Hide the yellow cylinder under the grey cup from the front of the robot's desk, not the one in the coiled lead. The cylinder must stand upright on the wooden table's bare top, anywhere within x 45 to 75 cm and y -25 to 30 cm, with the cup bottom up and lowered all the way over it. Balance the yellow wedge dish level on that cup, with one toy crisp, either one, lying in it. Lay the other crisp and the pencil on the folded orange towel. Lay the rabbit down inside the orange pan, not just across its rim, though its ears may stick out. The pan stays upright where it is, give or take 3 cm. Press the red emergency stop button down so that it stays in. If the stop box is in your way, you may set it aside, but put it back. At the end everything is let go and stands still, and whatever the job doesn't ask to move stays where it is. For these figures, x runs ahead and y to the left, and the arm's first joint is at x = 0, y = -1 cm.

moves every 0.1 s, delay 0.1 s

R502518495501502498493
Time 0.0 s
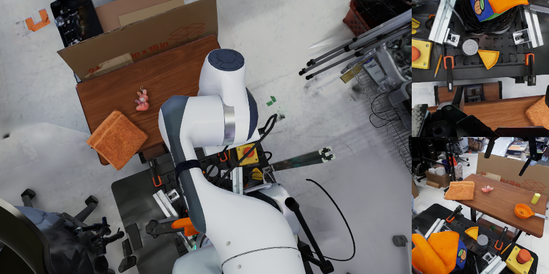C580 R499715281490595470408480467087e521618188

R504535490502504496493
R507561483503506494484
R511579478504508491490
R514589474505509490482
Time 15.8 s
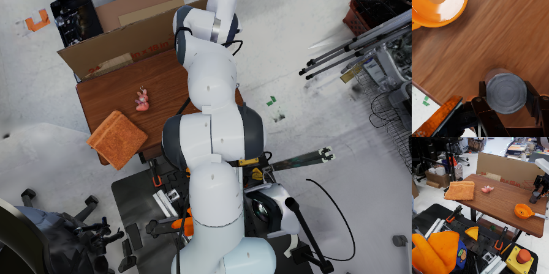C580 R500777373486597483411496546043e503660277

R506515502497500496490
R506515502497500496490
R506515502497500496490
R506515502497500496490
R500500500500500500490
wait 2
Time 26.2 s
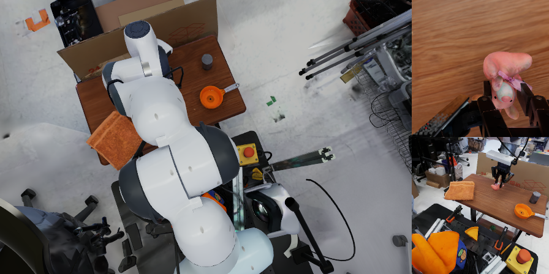C580 R466770341500599488401498486034e491637256

R598492493513499500490
R593497493513499500490
R590501493513499500490
R574502494512499500490
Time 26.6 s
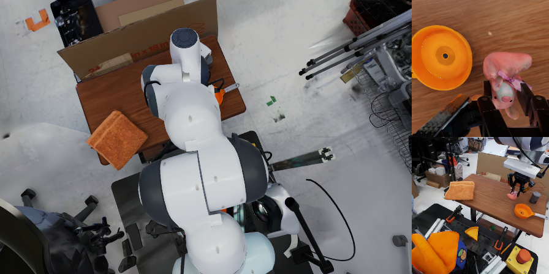C580 R491771342499600497401499486034e500632252

R559502494510499501490
R533498495508499501490
R515495495506499501490
R503493496505499500490
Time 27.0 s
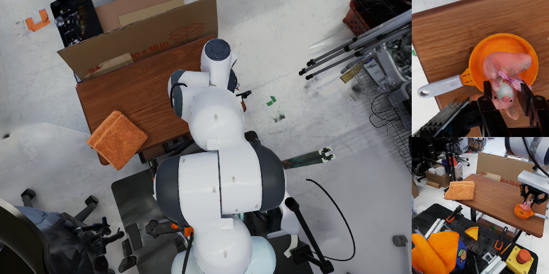C580 R506773341498600503401499486034e505631252

R498492496504499500490
R498492496504499500490
R498493496503500500490
R498494496
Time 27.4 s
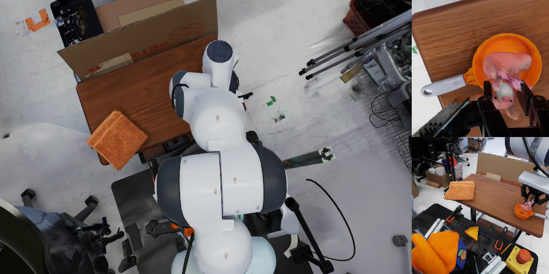C580 R506772341498600505401499485033e505630251

R498495497
R499497498
hold
hold
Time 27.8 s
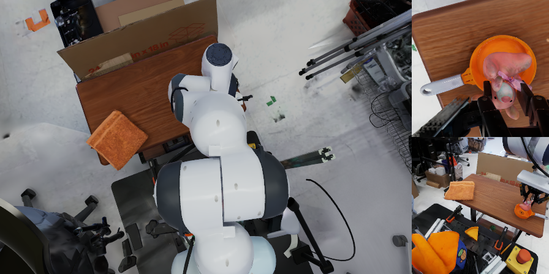C580 R505771340498600506401499485033e505629249

R502502502
R502502502
R502502502
R501502502
R500502502
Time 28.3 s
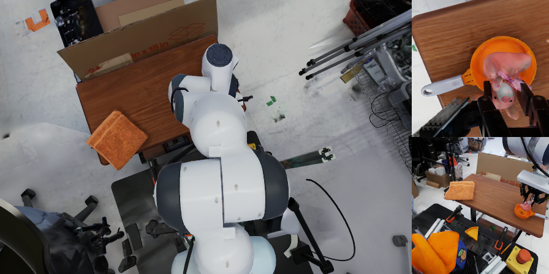C580 R506771340498600506401499485033e505629249

R500502502
R500502502
R500502502
R500502502
R500502502
R500501502
R500501502
hold
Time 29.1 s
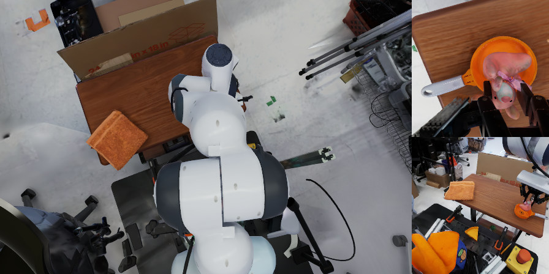C580 R506771340498600506401499486033e505629249

hold
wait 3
R500508499
R500517499
R500524499
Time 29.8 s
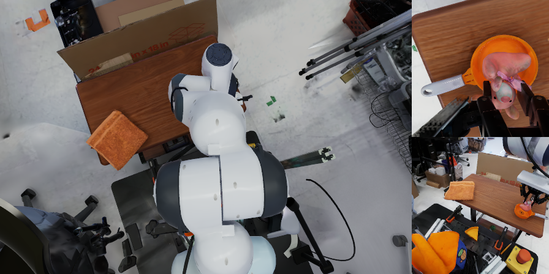C580 R506773340498600505401499486033e505630251

R499527500
R498528501
R497526502
R497518503501498501515
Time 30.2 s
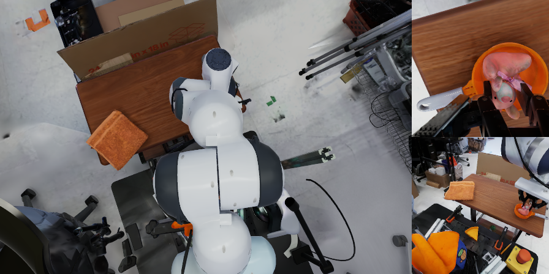C580 R506780339499600505401500487033e504633254

R497510503501498501515
R498505502501498501515
R498502501501498501509
R498501501501498501500
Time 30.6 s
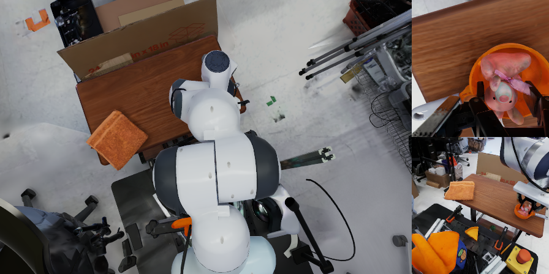C580 R506783340499600505401500487048e504635256

R498500501501498501500
R498500501
hold
hold
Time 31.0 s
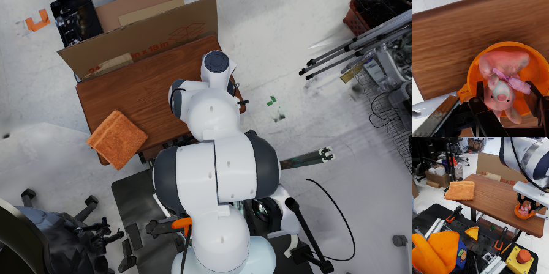C580 R505783340499600506401500486048e504635257

hold
hold
hold
hold
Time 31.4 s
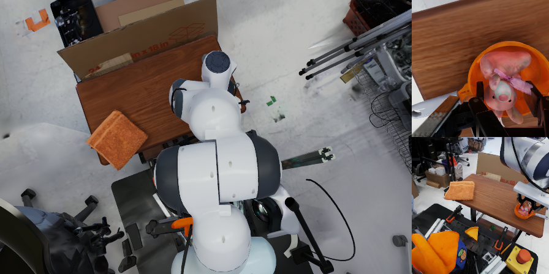C580 R506783340498600506401499486048e504634256

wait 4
R500486499
R500472499
R502460492498500500500
R505450482495500501500
R512458455486500501484
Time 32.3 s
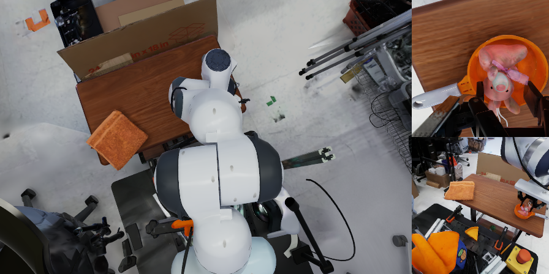C580 R505775340497600505401497486047e505631252

R520469432478499501484
R526486414472498501473
R529498406470498501482
R530508407470498501482
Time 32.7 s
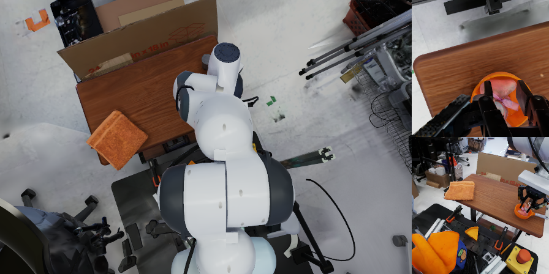C580 R510772322494598483401491487026e508628247

R530514410470498501487
R526514425474498500500
R523514440478498500500
R517508463486498499500
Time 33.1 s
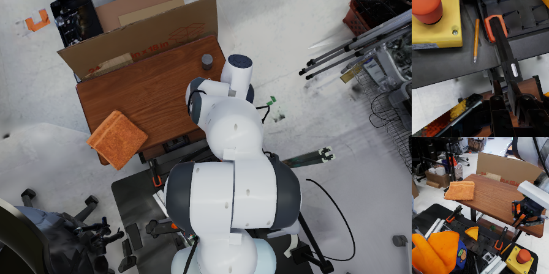C580 R516777299491590458402485489013e510628248

R513503479491498498500
R510497489495498497500
R509494493496498497500
R509493494496498497500
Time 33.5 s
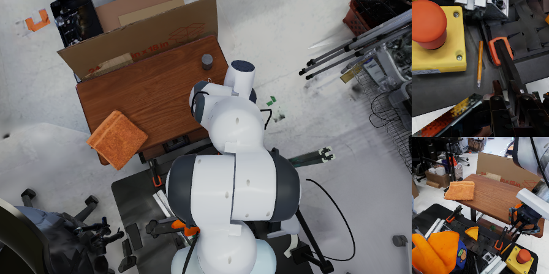C580 R517780295491588454402484489013e510630250

R508493494496499498500
R507493496497499498500
R505495499
R502496500
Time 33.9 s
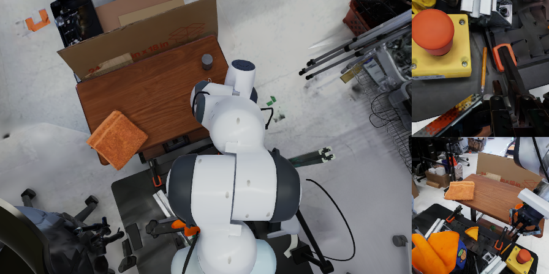C580 R519778293492587451402485488013e510629250

R499498500
R498499500
R498499500
hold
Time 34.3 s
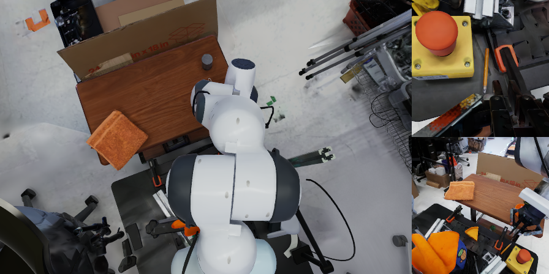C580 R519778294493587451402485488013e510629250

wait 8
R500503499
R501506498
R502508498
R502511497
R503513497
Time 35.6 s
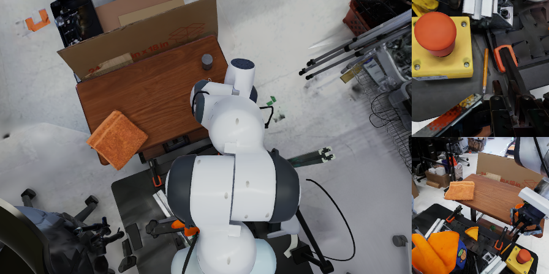C580 R519778293493587451402486489013e510629250

R503515498
R504517499
R505519500
R505519501
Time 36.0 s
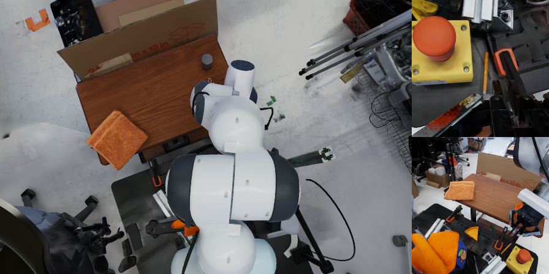C580 R519779292493586450402486489013e510630251

R505520501
R505520501
R505520501
R505520500
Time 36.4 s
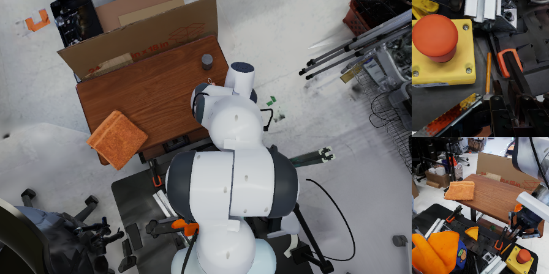C580 R520781291494586450402486489013e510631252

R505520500
R505520500
R505520501
R505520501
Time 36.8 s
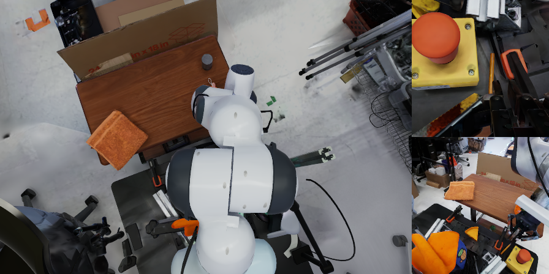C580 R520784290494586449401487489013e509632253

R504520501
R504520500
R504520500502500502500
R504520500502500503500
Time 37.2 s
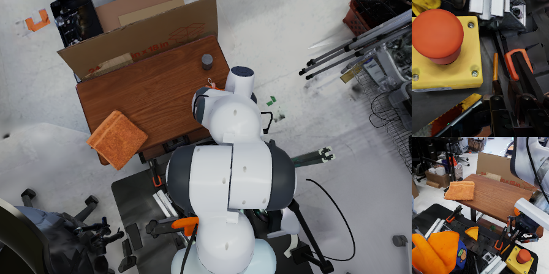C580 R521787290495586449401488489013e510633255

R504520500502500503500
R503521500502500503500
R502520501502500503500
R501518502502500503500
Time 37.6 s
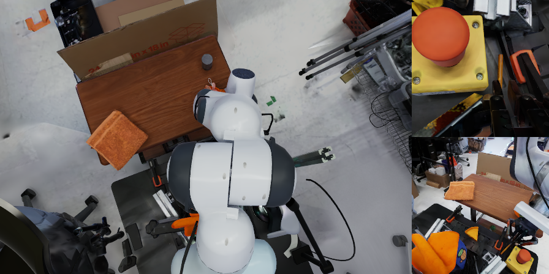C580 R522789289495586449401488489013e510634256

R500515503502500503500
R500514503503500503500
R500513504503500503500
R500512504503500503500
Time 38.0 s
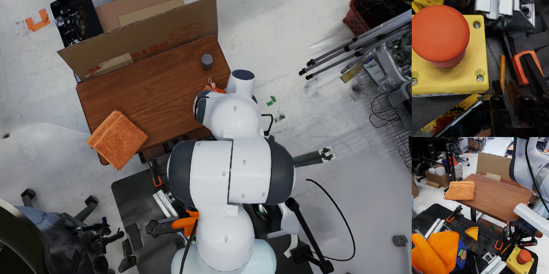C580 R523790289495586450401487488013e510635257

R499511502502501503500
R498508501
R498504501
R498501501
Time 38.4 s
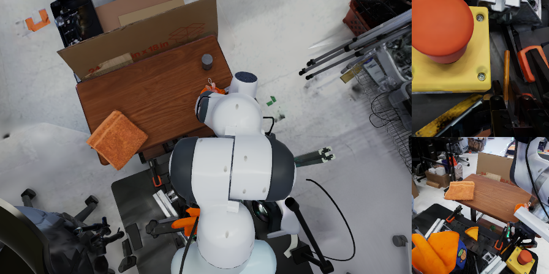C580 R523792289493587451402486489013e510636258

R500500500
hold
hold
hold
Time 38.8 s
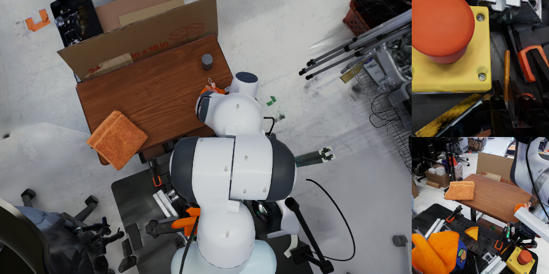C580 R523792289492587451402485489013e511636258

hold
R500500500500500500487
R500500500500500500487
R500500500500500500490
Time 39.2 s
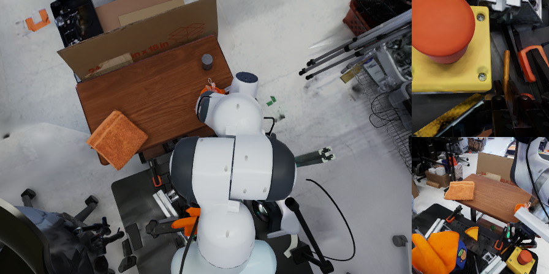C580 R523792289492587451402485489005e511636258

hold
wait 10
R498488504
R497476508
R494464511
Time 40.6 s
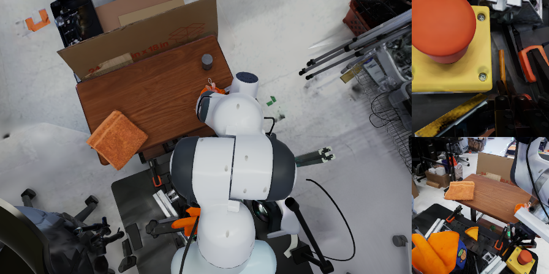C580 R523791290492587452402485489005e511635257

R491454512
R479448510499503499496
R468447507498506498496
R445448502498511498496
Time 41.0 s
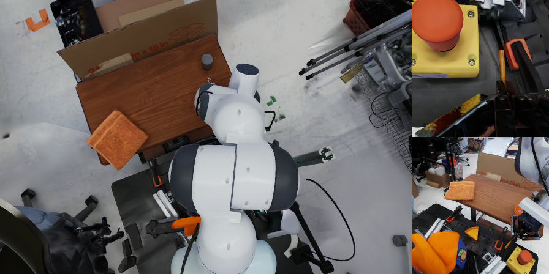C580 R517780295490587452402484492005e509631251

R426450498498516498496
R411455495498519499496
R405460491498520499496
R404468489498522499496
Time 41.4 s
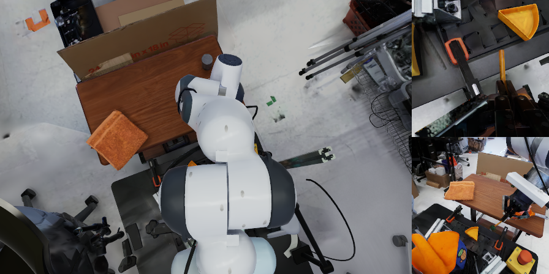C580 R495771297483587455401484507005e506627245

R405474488497523499496
R406481489498523499496
R407488491498524498496
R407497493499523498496
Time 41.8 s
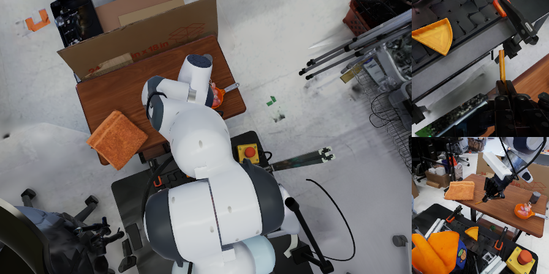C580 R465765295472586458406484529005e501624240

R407504494499523498496
R410512495499522498496
R413521496499521498496
R432528498498517498496
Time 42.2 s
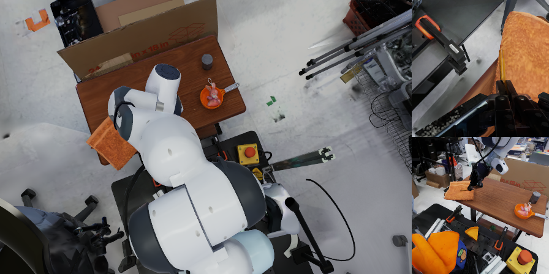C580 R437767294464587466414483549005e494626240

R449533501498513498496
R470536504498508498496
R484537506498505499496
R491527506498503499496
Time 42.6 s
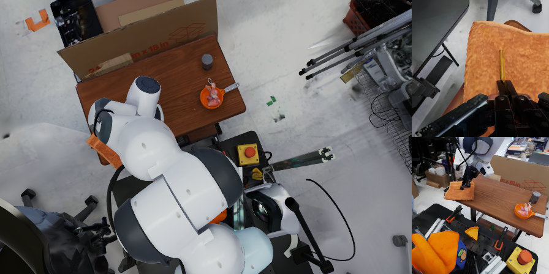C580 R425777293462587469420485558005e487630246

R493516505
R494507504
R494501503
R495499502
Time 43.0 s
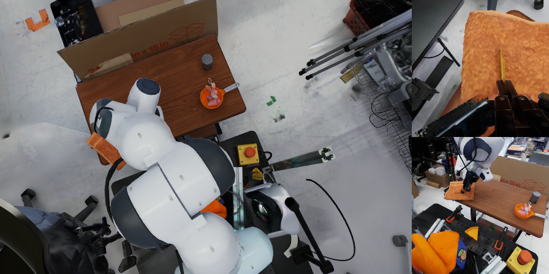C580 R424780294462587469420486559005e486633249

R496499501
R497500499
R499501498
hold
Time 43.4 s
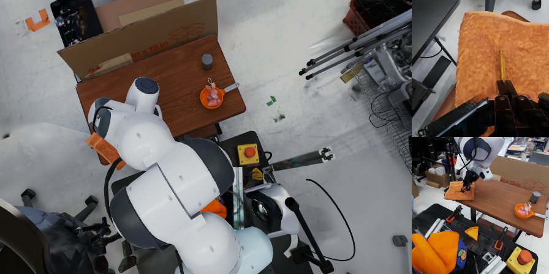C580 R423780294461587469420486559005e485633249

hold
hold
hold
hold
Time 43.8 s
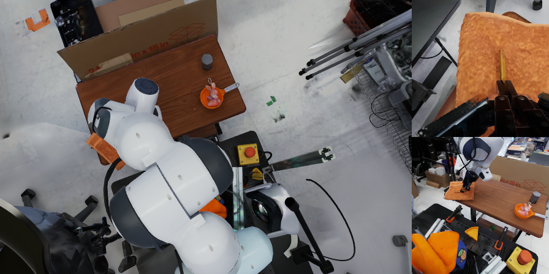C580 R423780294462587469420486559005e485633249

hold
hold
hold
R500499499500500500514
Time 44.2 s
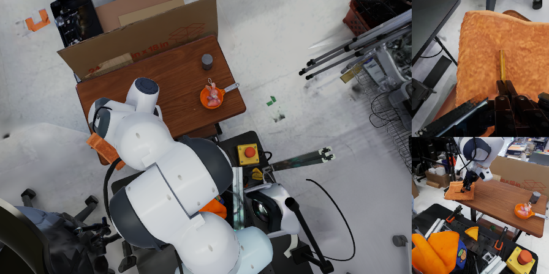C580 R423780294462587469420486559005e485633249

R500499499500500500514
R500499499500500500513
hold
hold
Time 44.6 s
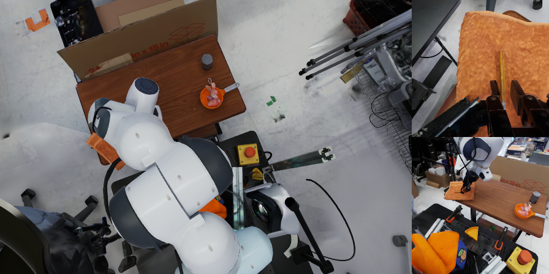C580 R423780294462587469420486559019e485633248

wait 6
R506484499
R512470498500502499500
R539463496503508496515
R564461492505513492515
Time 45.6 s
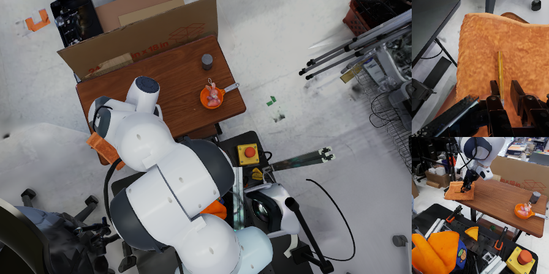C580 R427775295461587471422486562025e489629244

R588465485506516489524
R601470481507518487515
R607476480508520485526
R609480479508521484520
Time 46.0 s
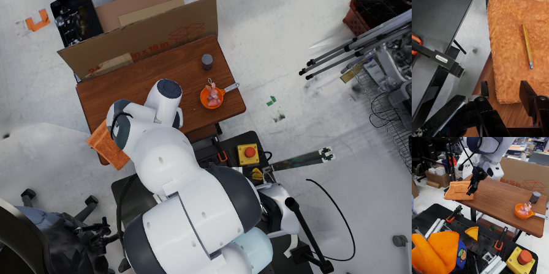C580 R450768293465591479432490572048e497622232

R609484480507521484525
R607486481507521484517
R606489483507521485527
R605492485508521485520
